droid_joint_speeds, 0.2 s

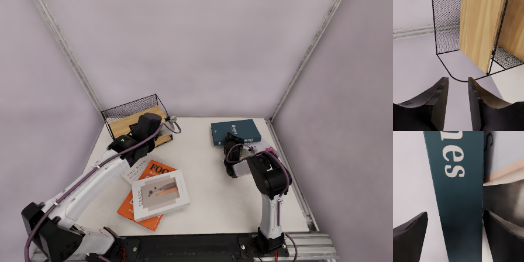R joints 17 121 51 52 36 92, 519 -228 66, 91 -36 -23, -27 -6 -96, 71. L joints -32 85 84 -34 -42 56, 391 222 308, 86 24 -46, -39 -28 -88, 27. Camera -68 1 836, 64 -4 -77, -2 -100 3

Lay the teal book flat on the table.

[0.00, -0.02, 0.00, -0.03, 0.01, 0.01, 0.18, 0.00, 0.00, 0.00, 0.00, 0.00, 0.00, 0.69]
